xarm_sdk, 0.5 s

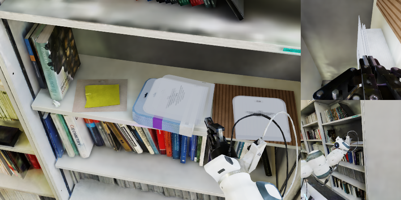R 699 -115 504, 95 30 2, 1 2 -100, 2. Camera -5 -4 1354, 68 7 -73, 9 -100 -1
arm.set_servo_cartesian([699.0, -115.3, 504.1, -89.1, 1.2, -72.3])
arm.set_gripper_position(18)

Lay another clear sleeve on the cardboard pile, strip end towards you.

arm.set_servo_cartesian([659.0, -155.3, 526.0, -87.0, 3.2, -92.7])
arm.set_gripper_position(0)
